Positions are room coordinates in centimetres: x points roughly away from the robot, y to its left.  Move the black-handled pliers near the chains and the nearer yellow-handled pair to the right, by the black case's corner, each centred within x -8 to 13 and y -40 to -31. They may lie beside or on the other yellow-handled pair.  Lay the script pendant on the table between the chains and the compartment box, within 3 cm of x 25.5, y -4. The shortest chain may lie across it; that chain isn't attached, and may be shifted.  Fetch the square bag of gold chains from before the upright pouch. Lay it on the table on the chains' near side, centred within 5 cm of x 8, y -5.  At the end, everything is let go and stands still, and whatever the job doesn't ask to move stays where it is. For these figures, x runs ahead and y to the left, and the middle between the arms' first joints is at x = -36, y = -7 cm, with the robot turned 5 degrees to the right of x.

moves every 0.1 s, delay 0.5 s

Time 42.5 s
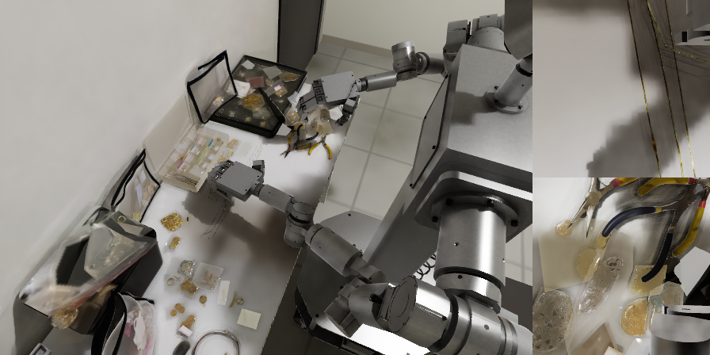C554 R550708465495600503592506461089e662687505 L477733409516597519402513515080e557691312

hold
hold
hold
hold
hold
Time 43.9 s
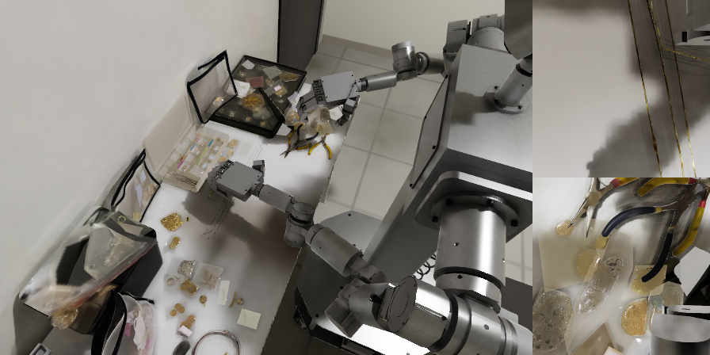C554 R550708465495600503592506461089e662687505 L477733408516597519402513515080e558691312

L501486501
L501492501
hold
hold
hold
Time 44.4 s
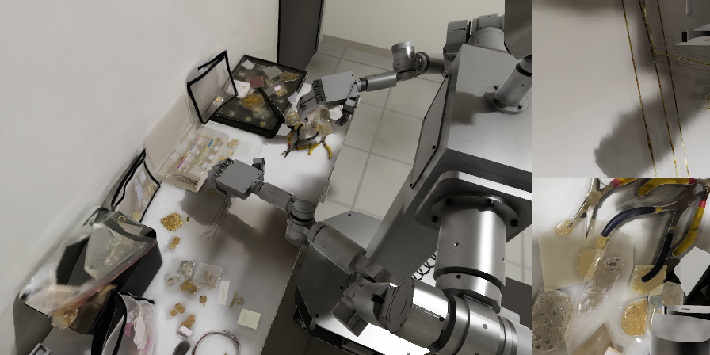C554 R550708465495600503592506461089e662687505 L478730408516597518402513515080e561691313

hold
hold
hold
hold
hold
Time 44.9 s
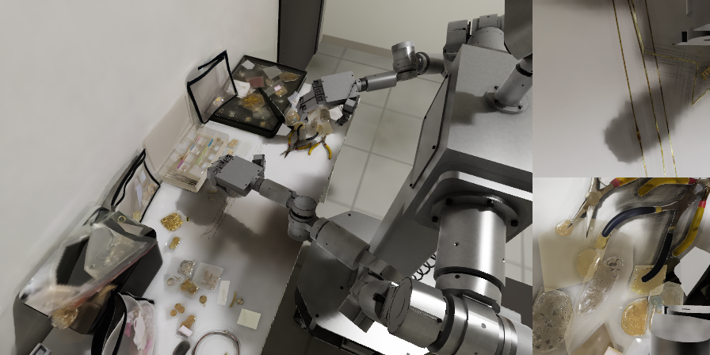C554 R550708465495600503592506461089e662687505 L478726408516597519402513515080e564690315

hold
hold
hold
hold
hold
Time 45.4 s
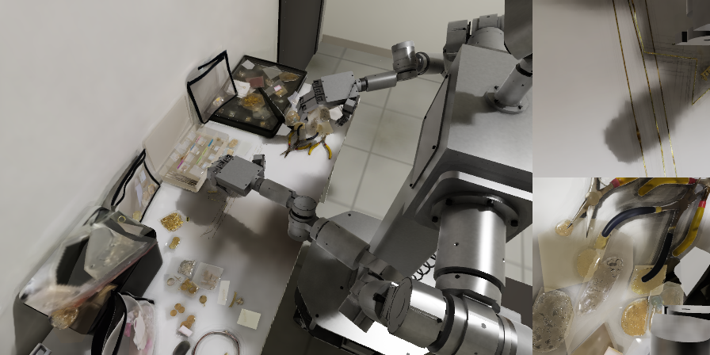C554 R550708465495600503592506461089e662687505 L478726408516597519402513515080e564690315

hold
hold
hold
hold
hold
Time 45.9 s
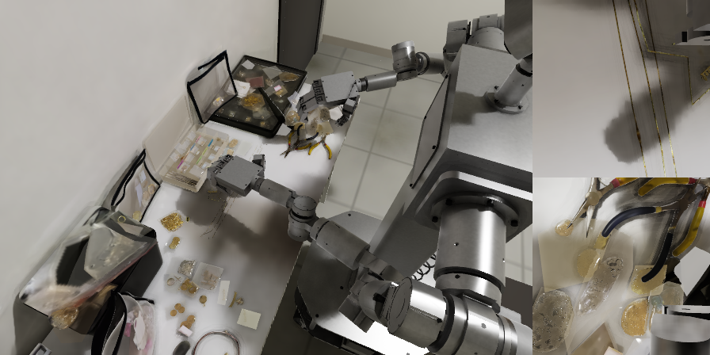C554 R550708465495600503592506461089e662687505 L478726408516597519402513515080e564690315

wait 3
L494500492
L487500484500501501500
L482501476499501501500
L478500471498501500500
L475500466
L473501463499502500500
L475501467
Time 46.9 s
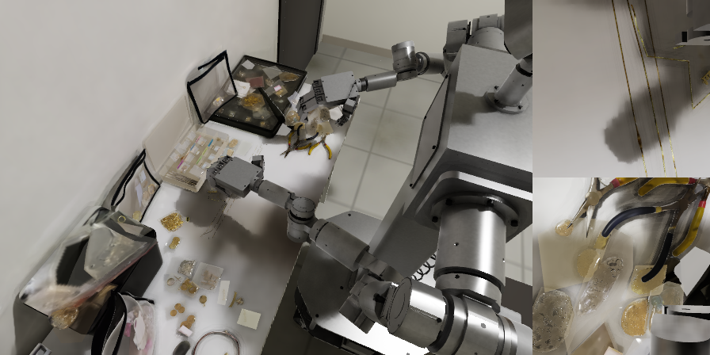C554 R550708465495600503592506461089e662687505 L476727406516597519402513516080e564691314

L479500471498501500500e493502496
L483500477e495501499
L487500483
L493500491
L499501498
